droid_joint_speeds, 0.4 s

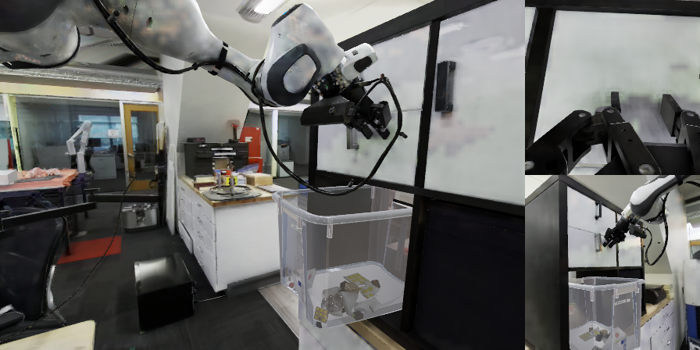R joints 13 8 -17 -101 11 161 -11, 780 -45 512, 78 -2 -62, 2 100 0, 43. Camera 234 -457 504, 48 87 -15, 88 -48 1

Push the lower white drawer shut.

[0.07, -0.23, -0.03, -0.25, -0.15, 0.10, 0.12, 0.52]
